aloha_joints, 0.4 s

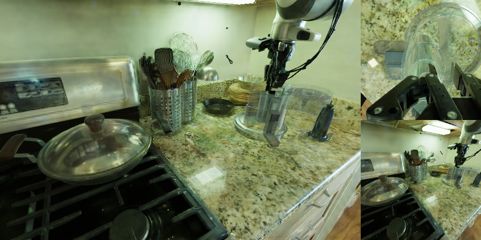R joints -7 12 0 -119 4 131 113, 579 -57 165, 2 5 -100, 85 -53 -1, 27. Camera 199 506 366, 78 -42 -45, -48 -88 -1
[-0.119, 0.208, 0.005, -2.070, 0.064, 2.284, 1.969, 0.30]

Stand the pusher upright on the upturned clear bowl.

[-0.119, 0.117, 0.004, -1.972, 0.054, 2.099, 1.983, 0.00]
